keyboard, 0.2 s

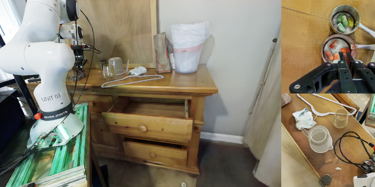R -533 289 1108, -5 93 -36, -100 -5 0, 8. Camera 352, -4 45 89, 100 9 0

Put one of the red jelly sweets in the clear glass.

-
